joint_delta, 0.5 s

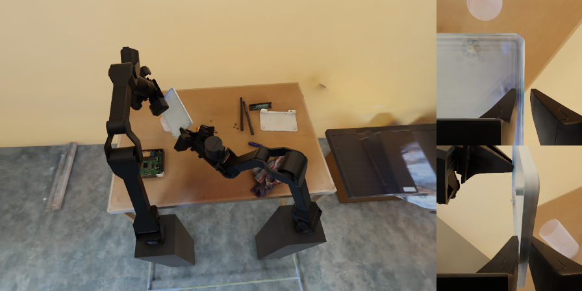R joints 55 117 55 61 14 44, 346 151 152, 76 65 -2, 47 -56 -69, 5. L joints 2 117 119 -67 20 -113, 482 227 201, 40 -34 -85, 88 41 25, 11. Camera -156 46 886, 50 -3 -87, -8 -100 -1

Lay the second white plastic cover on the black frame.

R507494511473494402495 L531417509410483668514
